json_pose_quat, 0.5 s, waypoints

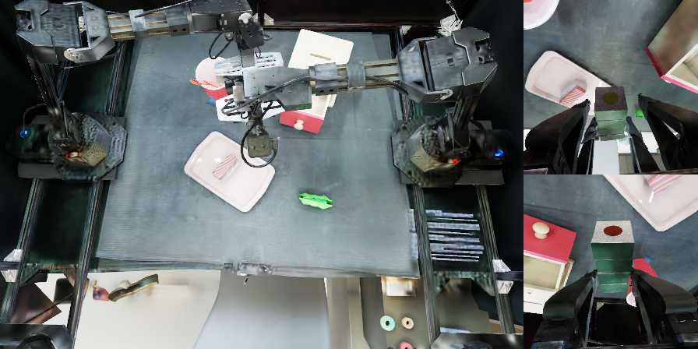R 42 10 155, 25 4 -97, -17 99 -1, 37. L 76 12 147, -26 -6 -96, 20 -98 1, 56. Camera -318 -24 836, 29 1 -96, 2 -100 -1
{"right": {"position": [0.042, 0.010, 0.155], "rotation": [0.129, -0.084, 0.988, 0.008], "gripper": 0.037}, "left": {"position": [0.076, 0.012, 0.147], "rotation": [0.018, 0.986, 0.100, -0.135], "gripper": 0.056}}

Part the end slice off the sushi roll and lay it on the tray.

{"right": {"rotation": [0.130, -0.085, 0.988, 0.009], "gripper": 0.022}, "left": {"position": [0.072, 0.015, 0.142], "rotation": [0.011, 0.986, 0.091, -0.137], "gripper": 0.021}}
